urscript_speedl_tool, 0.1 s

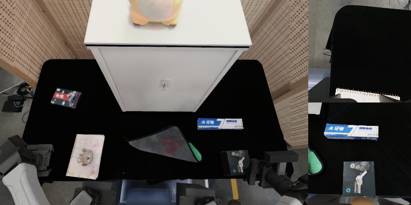R 409 710 -14, -3 83 55, 100 1 4, 74. L -448 791 32, -36 93 2, -5 -4 100, 74. Camera 901, 1 93 37, 100 -1 0

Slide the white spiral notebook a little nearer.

speedl(in_tool([0.000, 0.000, 0.000, 0.00, 0.00, 0.00]), a=5) # right
rq_move(1) # right
speedl(in_tool([-0.015, -0.002, 0.016, -0.01, 0.02, -0.01]), a=5) # left
rq_move(1) # left
